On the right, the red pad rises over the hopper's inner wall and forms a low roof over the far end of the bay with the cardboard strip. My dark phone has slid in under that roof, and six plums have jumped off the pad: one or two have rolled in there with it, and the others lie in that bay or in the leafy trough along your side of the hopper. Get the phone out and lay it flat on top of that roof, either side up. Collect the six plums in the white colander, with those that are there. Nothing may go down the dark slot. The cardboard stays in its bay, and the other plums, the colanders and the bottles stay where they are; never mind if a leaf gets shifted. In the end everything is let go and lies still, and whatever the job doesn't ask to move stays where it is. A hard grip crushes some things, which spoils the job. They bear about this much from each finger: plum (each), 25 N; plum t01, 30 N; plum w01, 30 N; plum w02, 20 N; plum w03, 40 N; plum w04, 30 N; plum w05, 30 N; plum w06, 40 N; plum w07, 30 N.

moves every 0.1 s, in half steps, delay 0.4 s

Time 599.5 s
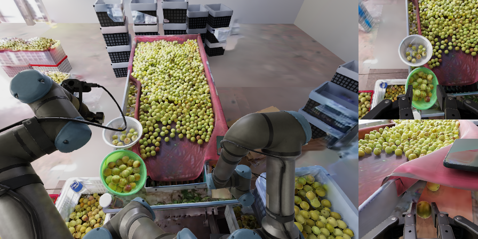C547 R563760389468548582592496538028 L421630364500588547600499501044

R503458483487494494500
R503482491493496497500
R501490496
hold
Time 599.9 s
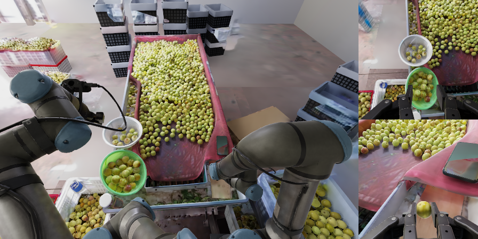C547 R565748381468563571590496544028 L421630364500588547600499501044

hold
hold
hold
R501482492
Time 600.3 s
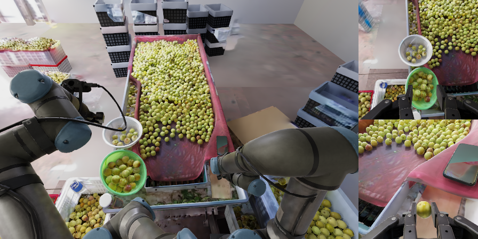C547 R565744379468567567589497546028 L421630364500588547600499501044

R503466483
R486442480500498498500
R469432483502496498500
R425438501501494496500
R397452517503492493500
R368466533503490491500
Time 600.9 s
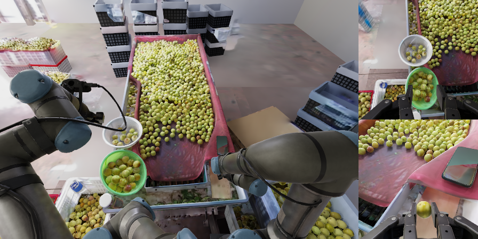C547 R565740377468567567589496546028 L421630364500588547600499501044

R363466540503490491500
R357470543503490491500
R359470544503490491500
R359474542503490491500
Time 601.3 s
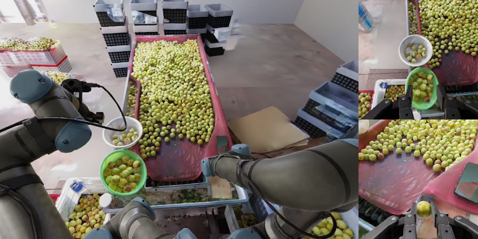C547 R551730378468567566587493550028 L421630364500588547600499501044

R361474542503490491500
R361474540503490491500
R361474540503490491500
R359474540503490491500
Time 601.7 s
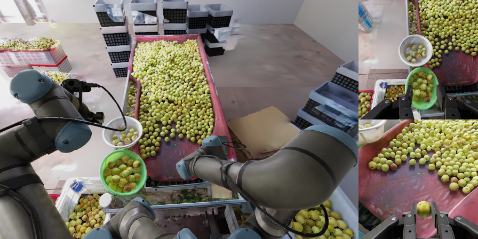C547 R525724386467568566583487555028 L421630364500588547600499501044

R359474542505490491500
R361474542505490491500
R361476542503490491500
R361476542503490491500
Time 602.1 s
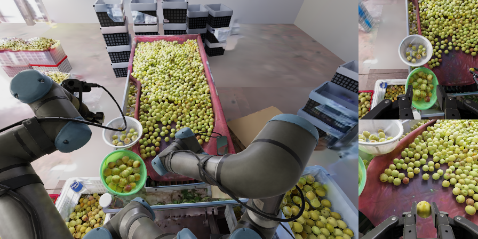C547 R500718394467568565578482560028 L421630364500588547600499501044

R359476542503490491500
R359474540505490491500
R359476540503490491500
R362484546503490491500
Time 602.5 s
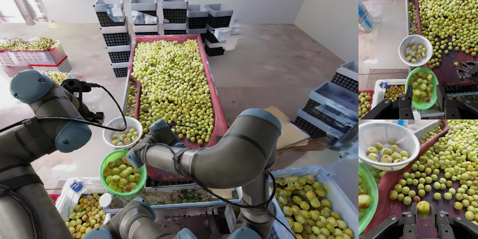C547 R474713402466569564573476564028 L421630364500588547600499501044

R365496553503490491500
R380528569503492493500
R394554579501494496500
R420586589
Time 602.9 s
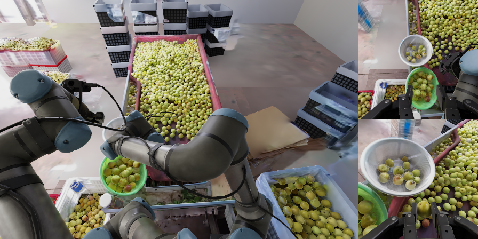C547 R448708410466569564568471568028 L421630364500588547600499501044

R437596592
R454598585
R460590576
R471570556
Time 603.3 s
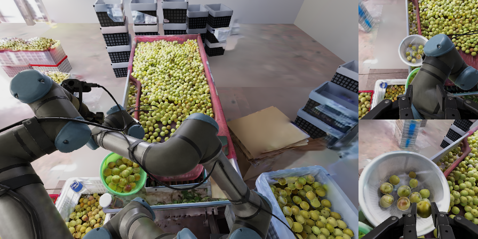C547 R426713423465569563563468570028 L421630364500588547600499501044

R477554544
R487538529
R490532524
R496520511
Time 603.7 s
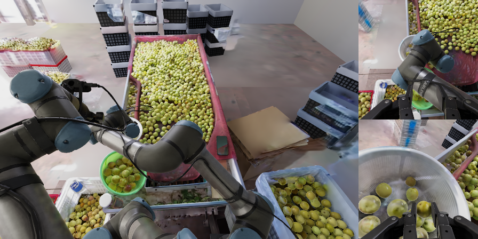C547 R417728438465569563563468571028 L421630364500588547600499501044

R499510504
R502504500
R502504500
hold
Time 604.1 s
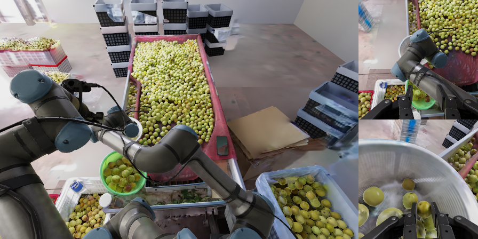C547 R414735443465569563563468571028 L421630364500588547600499501044

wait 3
R500502500500500498519
R500502500500500500519
R504486489500500500518
R510470478500500500506
R521434456
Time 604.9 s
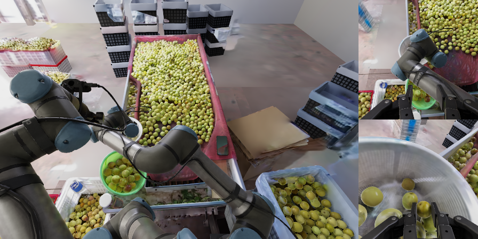C547 R414735444465569563563468571028 L421630364500588547600499501044

R530416440
R540394424
R541386420
R555396418500502502500
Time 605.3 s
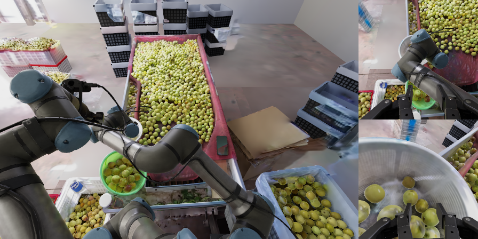C547 R416733441466570563563468571047 L421630364500588547600499501044

R538436447
R519476479
R496496501
hold
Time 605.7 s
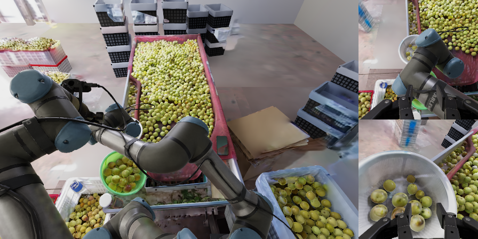C547 R423715428466570563563467571047 L421630364500588547600499501044

hold
hold
hold
hold
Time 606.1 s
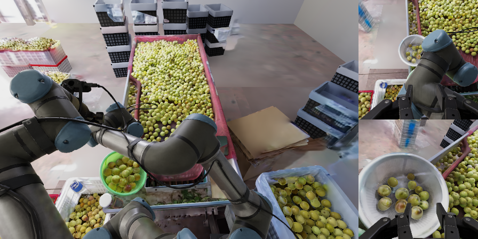C547 R427710423466570563564468570047 L421630364500588547600499501044

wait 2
R517504493500502502500
R534508488498504502500
R571514474499508504500
R594516468497512507500
R622522457497516509500
R630524456497518509500
R638524452497518509500
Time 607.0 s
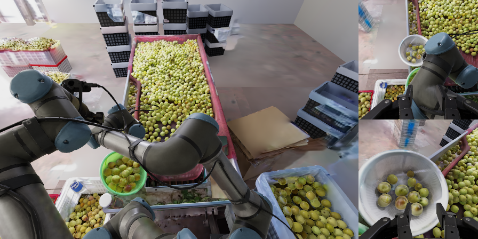C547 R431712421466570563565469569047 L421630364500588547600499501044

R636524453497518509500
R636526453497516509500
R634526453497516509500
R636526453497518509500
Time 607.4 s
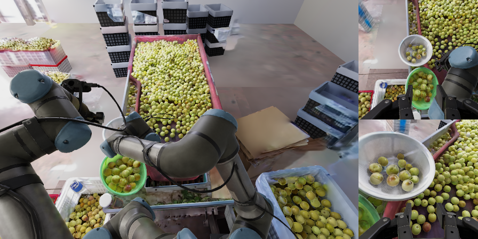C547 R452716413469569565573473563047 L421630364500588547600499501044

R636526451496518511500
R636528451497518509500
R634526451497516509500
R634528451497518509500
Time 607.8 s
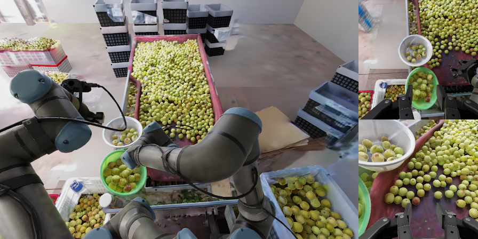C547 R477722404473569567580478556047 L421630364500588547600499501044

R636526453498518511500
R636528451498518511500
R636528451497516509500
R636530451497516509500
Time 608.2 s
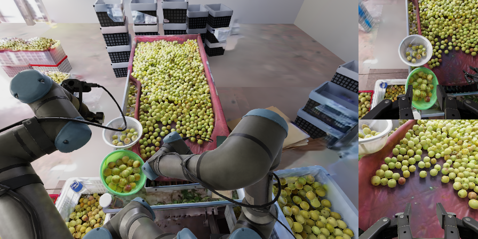C547 R502727395476569568587484547047 L421630364500588547600499501044

R636528451497516509500
R636528451498518511500
R636528451497518509500
R630532454497518509500
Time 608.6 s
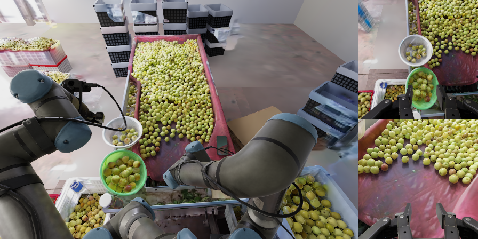C547 R527733386480569569592490537047 L421630364500588547600499501044

R626534456499516508500
R601542471499512506500
R578548483499510504500
R536556510503504504500
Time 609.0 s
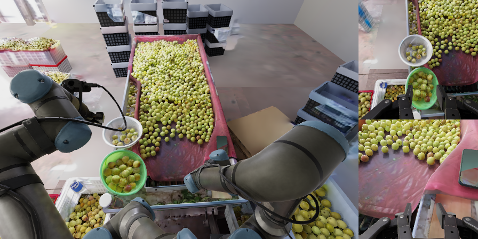C547 R551738377484569570596496526047 L421630364500588547600499501044

R513560530507502505500
R494562550517496503500
R491558556523496504500
R490552559527496505500
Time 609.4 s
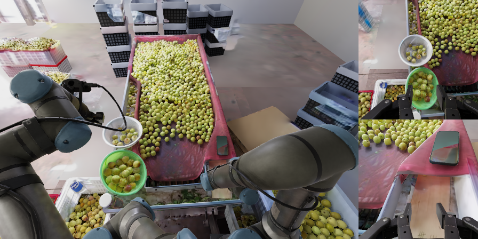C547 R569746373487569571598500519047 L421630364500588547600499501044

R491550556525496506500
R493538544519496505500
R495528531514496502500
R498512514506498501500
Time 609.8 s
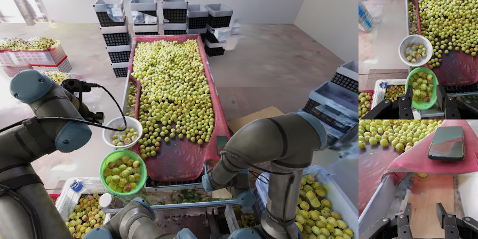C547 R568757381484561578598500521047 L421630364500588547600499501044

R501506506
hold
hold
hold
